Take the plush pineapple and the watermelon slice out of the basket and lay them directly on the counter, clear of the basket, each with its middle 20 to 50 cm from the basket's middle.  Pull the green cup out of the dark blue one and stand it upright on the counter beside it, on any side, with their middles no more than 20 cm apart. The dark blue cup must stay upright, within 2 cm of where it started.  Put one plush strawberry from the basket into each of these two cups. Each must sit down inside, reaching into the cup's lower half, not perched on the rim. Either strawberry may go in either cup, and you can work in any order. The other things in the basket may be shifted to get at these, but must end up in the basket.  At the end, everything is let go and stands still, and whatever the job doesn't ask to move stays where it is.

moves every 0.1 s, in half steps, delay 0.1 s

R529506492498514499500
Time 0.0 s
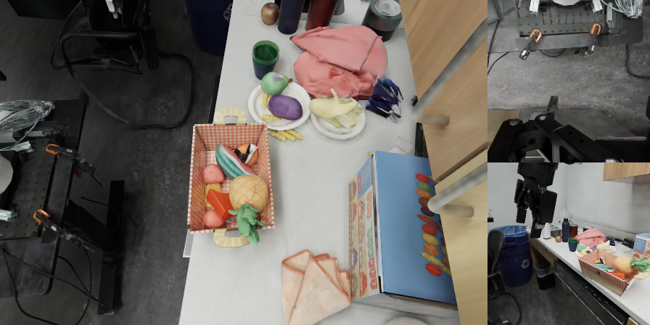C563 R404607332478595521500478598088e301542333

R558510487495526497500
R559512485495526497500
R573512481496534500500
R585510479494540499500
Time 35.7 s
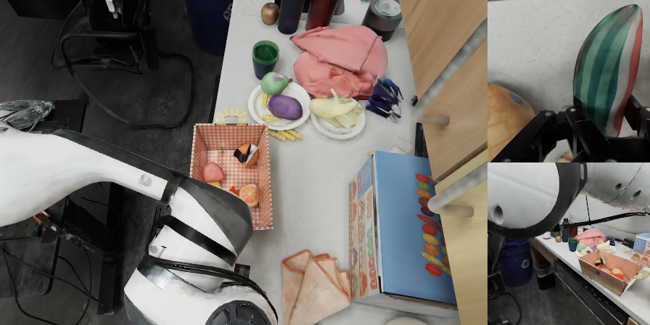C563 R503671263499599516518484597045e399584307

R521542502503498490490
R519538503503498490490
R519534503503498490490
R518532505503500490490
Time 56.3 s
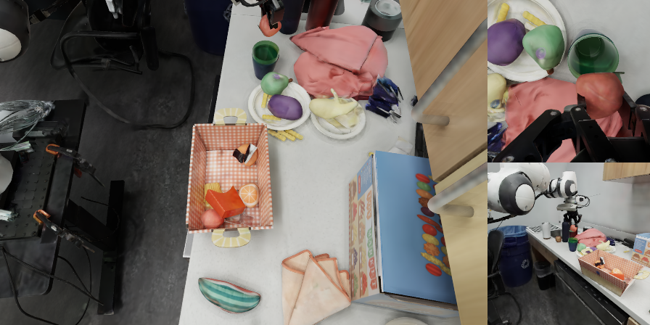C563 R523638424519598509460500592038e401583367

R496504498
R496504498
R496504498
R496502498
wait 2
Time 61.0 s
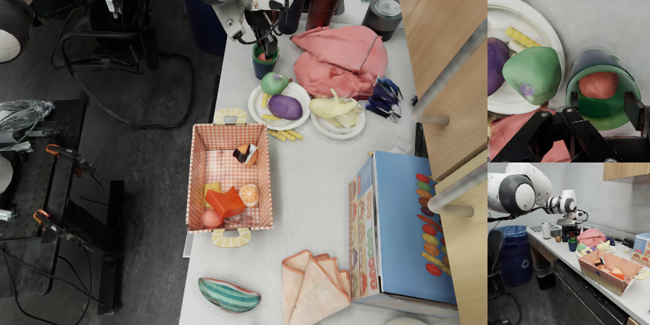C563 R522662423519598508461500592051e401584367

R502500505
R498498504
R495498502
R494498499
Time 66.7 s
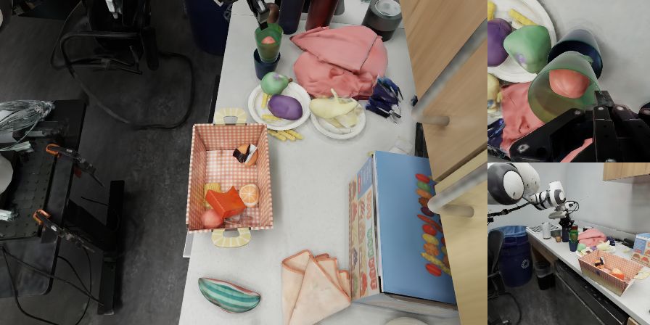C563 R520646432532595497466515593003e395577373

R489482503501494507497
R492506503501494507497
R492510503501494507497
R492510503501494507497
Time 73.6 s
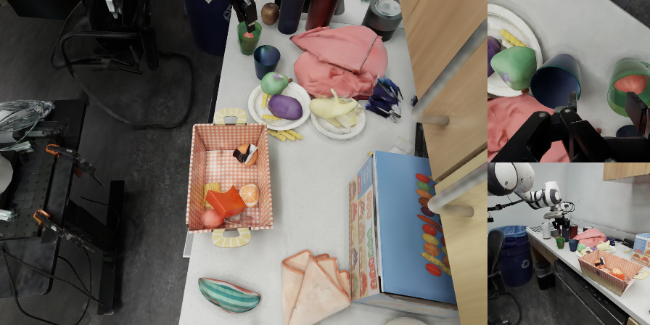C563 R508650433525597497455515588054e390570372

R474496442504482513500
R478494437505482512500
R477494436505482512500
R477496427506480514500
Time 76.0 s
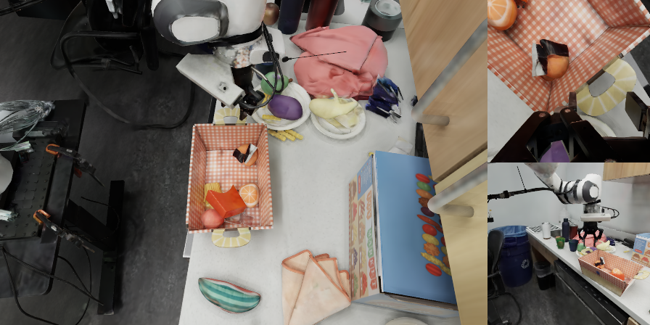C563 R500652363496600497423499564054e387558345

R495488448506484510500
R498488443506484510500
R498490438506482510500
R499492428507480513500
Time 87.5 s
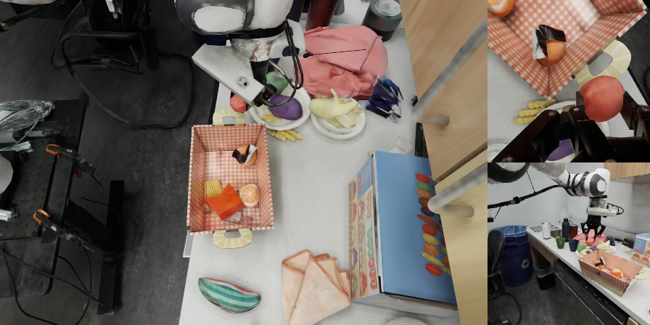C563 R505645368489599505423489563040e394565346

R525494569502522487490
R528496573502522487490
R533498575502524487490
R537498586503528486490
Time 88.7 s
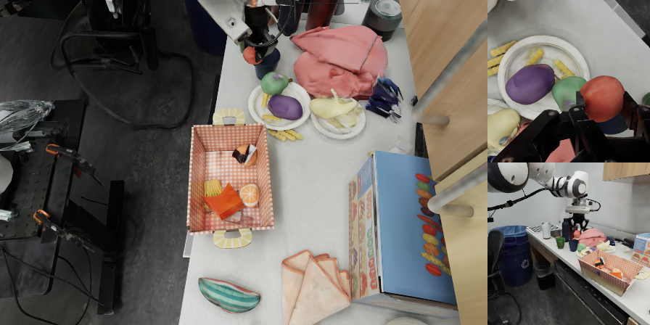C563 R513643403504599510442494582040e396570358

R541498564498524486490
R541500557497520485490
R540500545496518487490
R539498538496518487490
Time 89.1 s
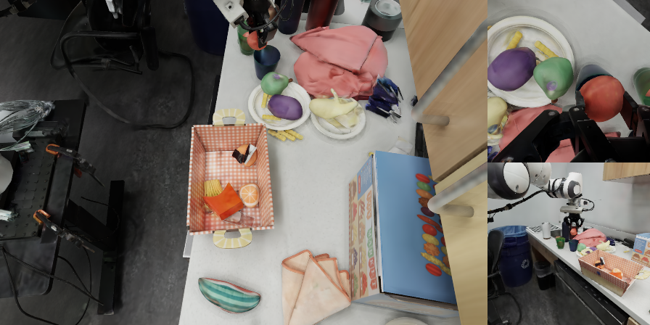C563 R515643413508599511449495586040e397573362

R535498532496516487490
R535500525495516488490
R531500518495514488490
R531500514494512490490
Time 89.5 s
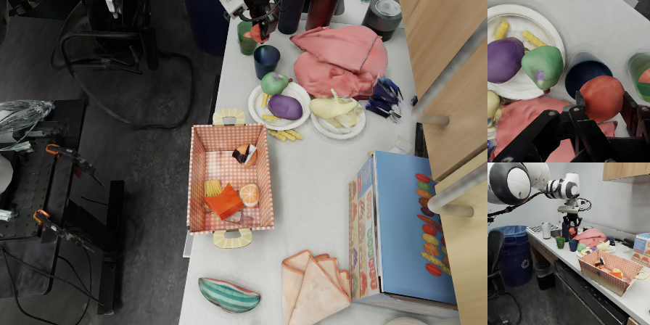C563 R517642420512599512454495589040e398577366

R528500512494512490490
R526498511494512490490
R523498512494512490490
R521498506493510492490
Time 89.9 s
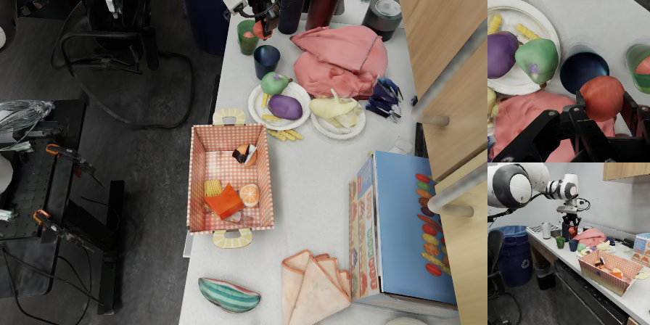C563 R519642423513598512457495590040e399580367

R520498501493508492490
R518500496492506494490
R516500490492506494490
R514500489492506494490
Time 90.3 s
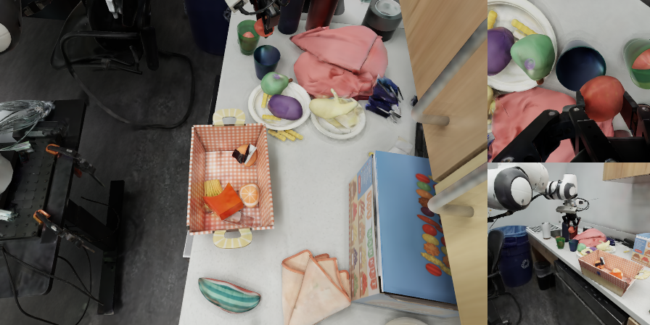C563 R520642425515598512458495590040e400581368

R512500490491506495490
R510500494493506496490
R506500496495504497490
hold
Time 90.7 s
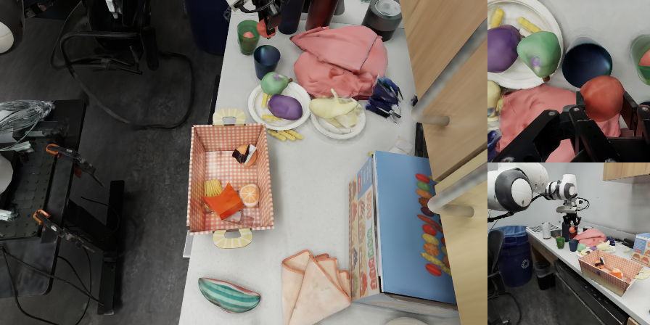C563 R521642424517598509460499591040e400582369

hold
R497498496
R497498496
hold
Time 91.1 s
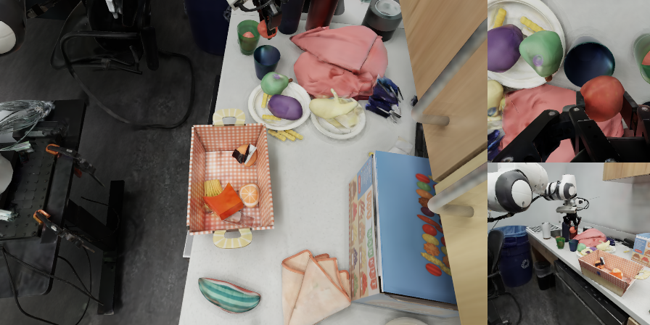C563 R522642424518598507460500592040e400583369

hold
hold
R502530501
R504560500503500499490
R504564500
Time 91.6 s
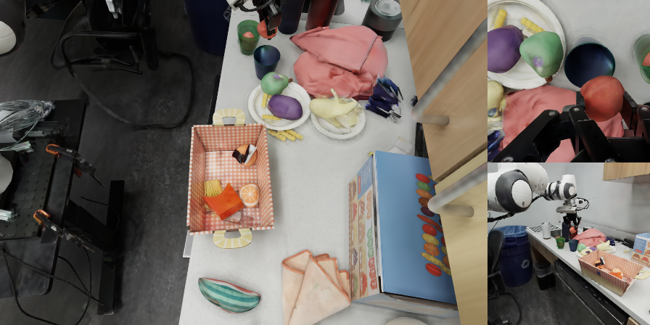C563 R521642424518598507460500592040e400583369

R507576499
R506572501
R506566501
R504550500
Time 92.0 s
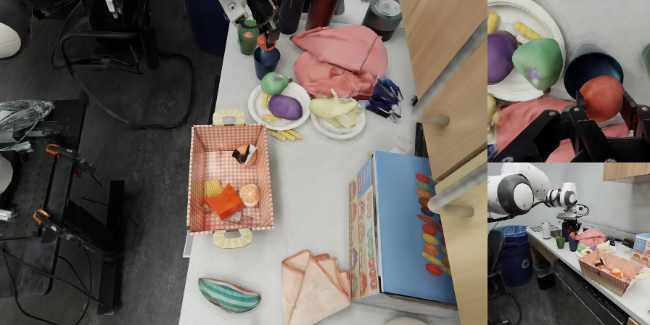C563 R522654424517598507460500592040e401585370

R504542500
R504534502
R504530502
R502528501
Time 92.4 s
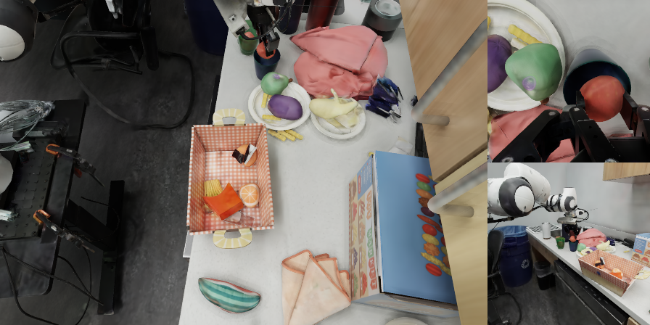C563 R522660424517598507460500592040e401586370

R502526501
R502522501
R502518501
R504518502
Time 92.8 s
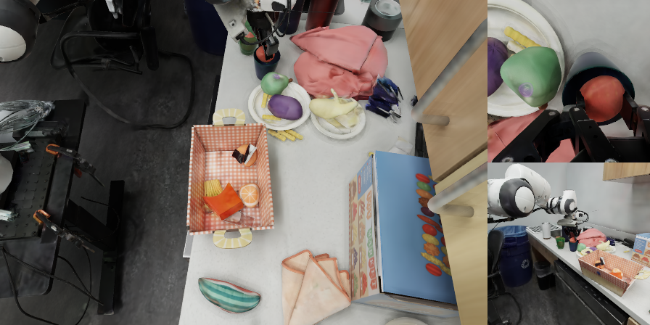C563 R522664424517598507460500592040e402587370

R504516500
R504516500
R504512500505500496514
R504508502505500496511
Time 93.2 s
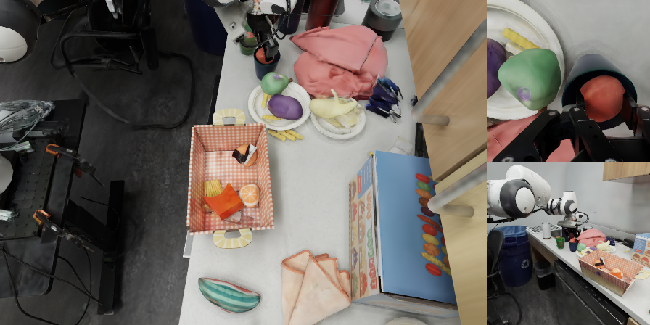C563 R522665424517598507460500592040e402587370

R502506501505500496511
R502504501504500497506
hold
hold
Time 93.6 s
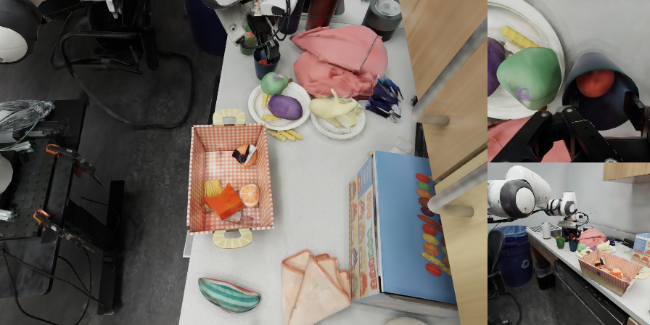C563 R523666424518598507460500592051e402587370

hold
R495498502
R493494501
R493494501
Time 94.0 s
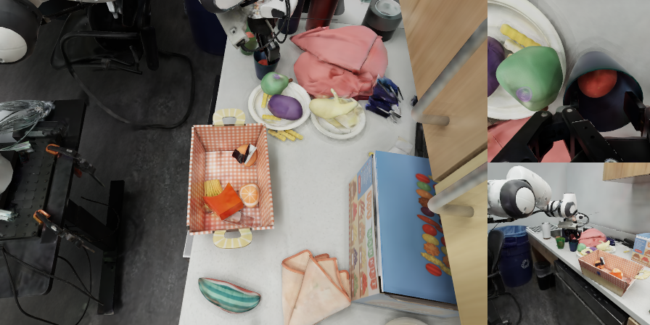C563 R523667423519598508461500592051e402587370

R495494502
R495496502
R496500503
R498502504
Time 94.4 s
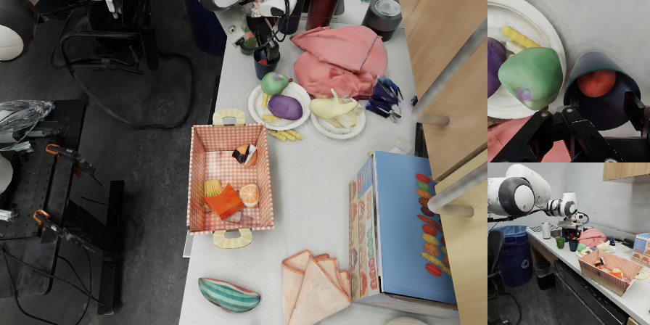C563 R523666423519598508460500592051e401586369

R498502504
hold
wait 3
R502470501
R500440500
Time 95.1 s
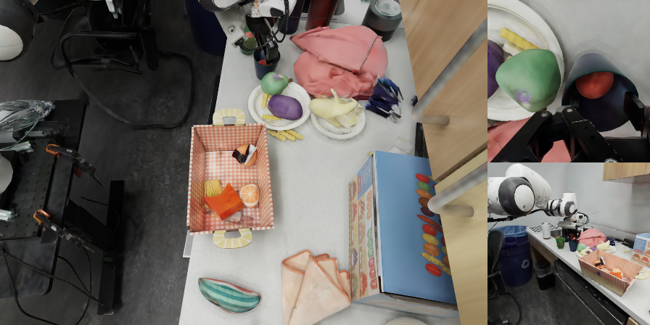C563 R522666424518598509461499592051e401586369

R486402493500500500537
R467376485499500502537
R445362476498500504535
R425362466498500504526
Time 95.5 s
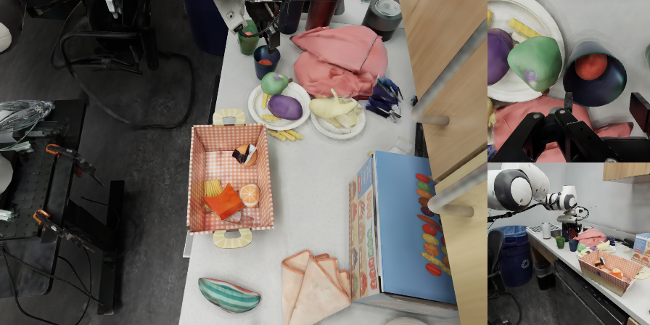C563 R523656424520597510461499592061e400582368

R434406471497500505518
R447452475496500507510
R464490482496500507500
R479512489497500505500
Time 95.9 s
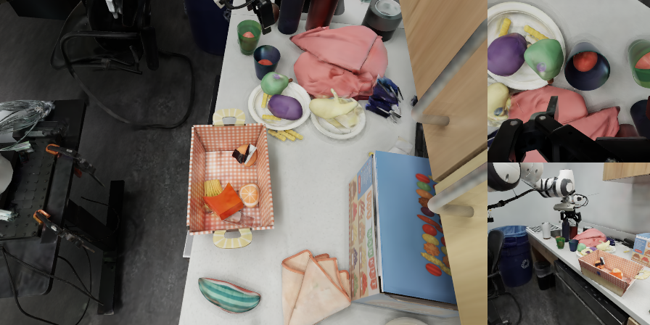C563 R516637421521597510461499592088e392569365

R487516491
R492510494
R497500496
R499494497
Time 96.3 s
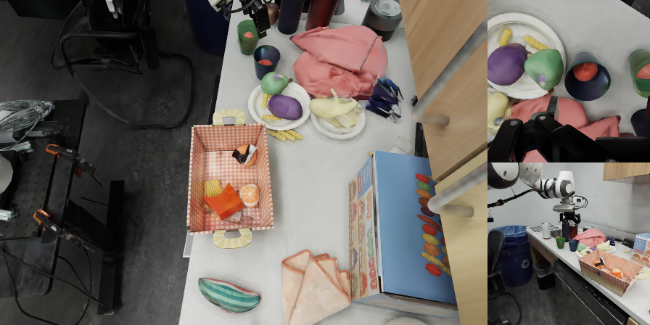C563 R513639420518598509461499592088e391567365

R501492498
R500494500
hold
hold
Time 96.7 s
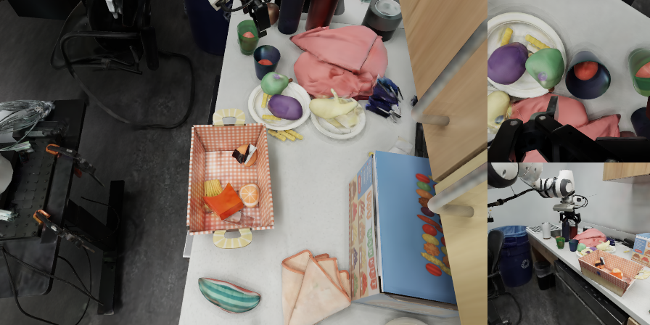C563 R513638420519598509461499592088e391567365

hold
hold
hold
hold
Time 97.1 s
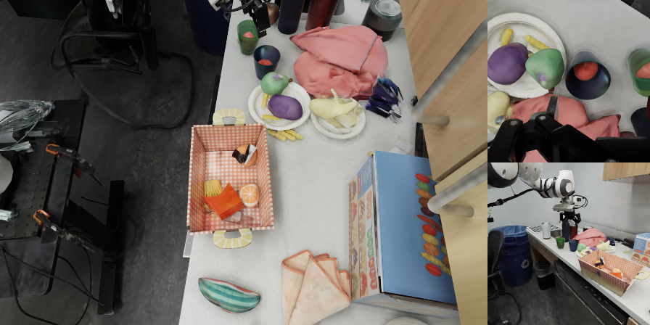C563 R513638420519598509461499592088e391567365

hold
hold
hold
hold
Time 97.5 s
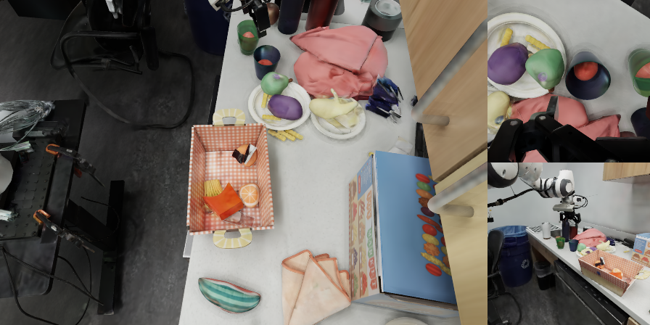C563 R513638420519598509461499592088e391567365

hold
hold
hold
hold
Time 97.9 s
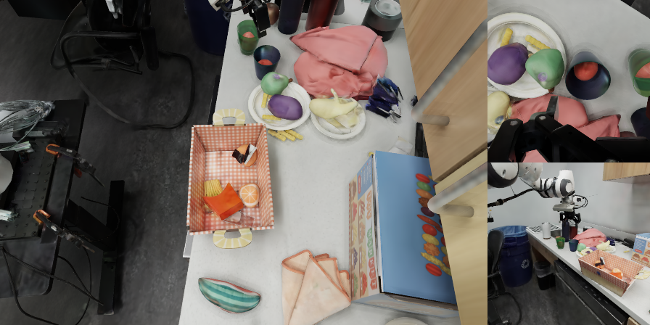C563 R513638420519598509461499592088e391567365

done
